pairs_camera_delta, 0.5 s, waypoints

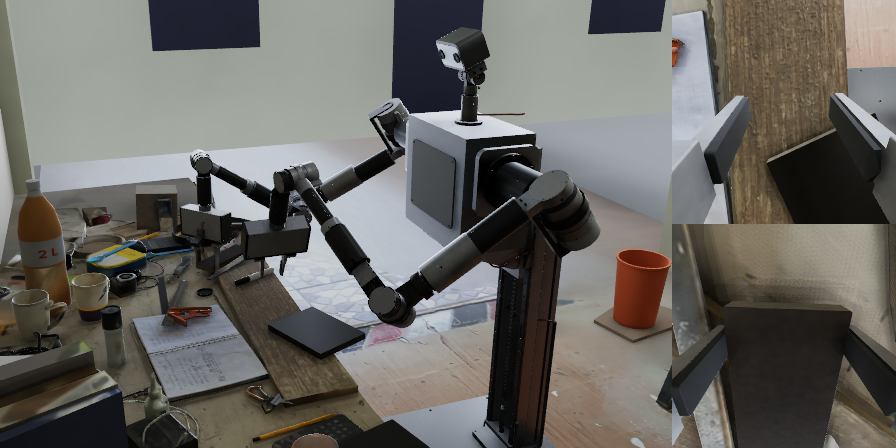R -372 112 2068, -2 95 32, -86 -18 47, 59. L -157 117 1741, -14 71 69, 94 -11 31, 43. Base. Camera 849, 0 -94 -34

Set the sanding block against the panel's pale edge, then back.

R: position x=+0 y=+0 z=+0 rotation rx=+0.0 ry=-0.3 rz=+0.0 grip=+15 | L: position x=+0 y=+0 z=+0 rotation rx=+0.0 ry=+0.0 rz=+0.0 grip=+1 | base forward=+0 left=+0 turn_left=+0.0
